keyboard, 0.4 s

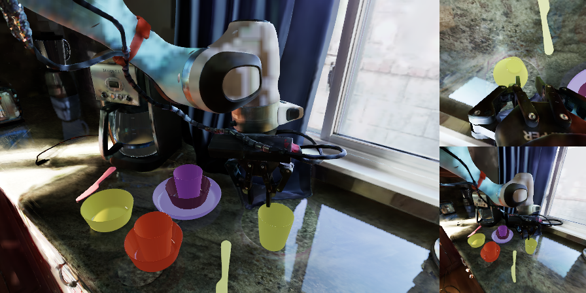R 91 367 457, 12 99 -5, -93 13 35, 35. Camera 481, 1 47 88, 100 -1 0

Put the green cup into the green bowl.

> d2 f25 s1 x1
